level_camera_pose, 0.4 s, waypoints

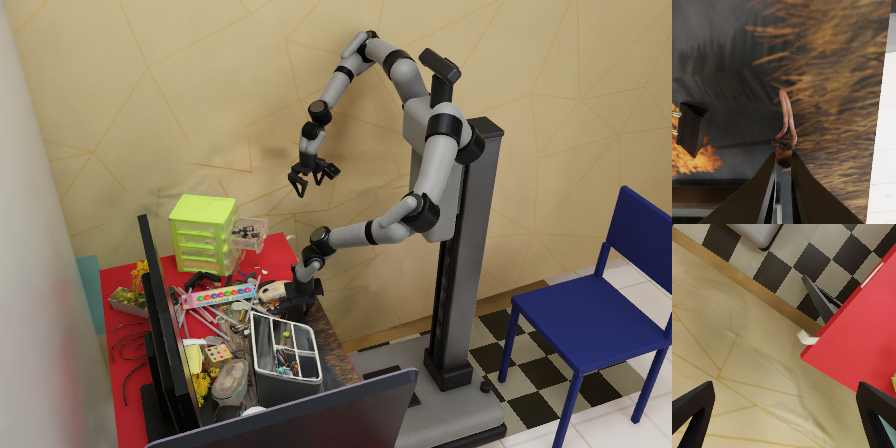R -85 1099 1808, 1 100 -1, -58 0 -82, 89. L -88 1261 1402, 0 100 1, 98 -1 20, 9. Camera 1289, 0 56 83, 100 0 0
R479775702501600499442500418089 L478815601500600501598499520009

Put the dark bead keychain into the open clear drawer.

R479775702501600499443500418090 L467793613497600499599503510002
